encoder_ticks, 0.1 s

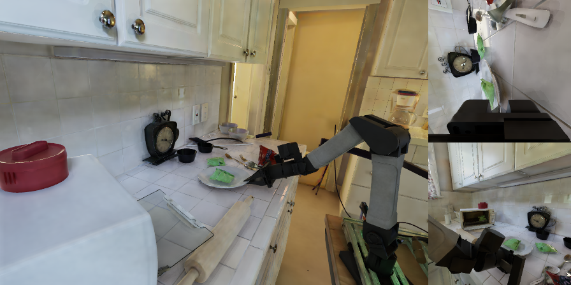R joints -55 99 49 20 -24 77, 343 -299 30, 78 -41 -47, -41 23 -88, 5. Camera 492 520 450, -1 -95 -31, -100 0 6
1425,3177,2604,2274,1780,2929,5

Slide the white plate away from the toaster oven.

1412,3196,2622,2274,1800,2935,1
